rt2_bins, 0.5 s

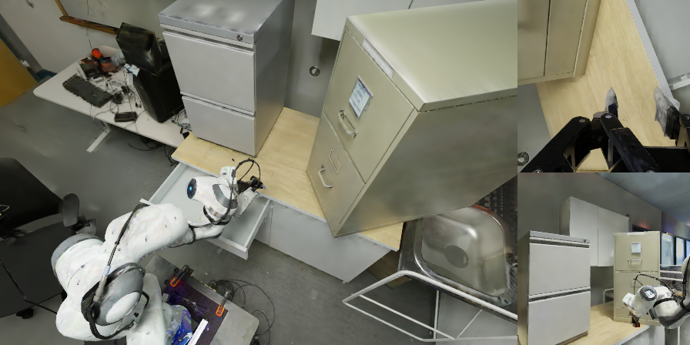R 598 -77 165, 66 -39 -65, -58 29 -76, 36. Camera 102 -346 1116, 49 28 -82, 50 -87 0

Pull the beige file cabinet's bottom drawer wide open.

0 152 94 149 129 129 112 155
